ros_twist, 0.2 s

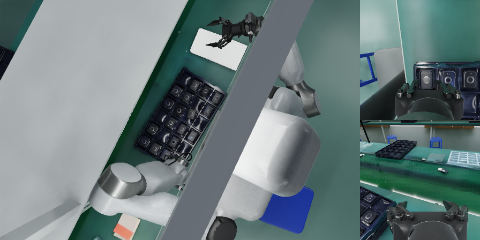R 299 -452 202, 75 32 -58, 37 -93 -3, 89. L 182 124 110, 0 0 -100, 99 -12 0, 39. Camera 208 25 1480, 3 -6 -100, -90 -43 0

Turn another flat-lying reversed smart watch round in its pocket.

right_twist: {linear: {x: 0.000, y: 0.000, z: 0.000}, angular: {x: 0.00, y: 0.00, z: 0.00}}
right_gripper: {position: 0.089}
left_twist: {linear: {x: 0.000, y: -0.012, z: -0.018}, angular: {x: -0.01, y: 0.00, z: 0.01}}
left_gripper: {position: 0.028}
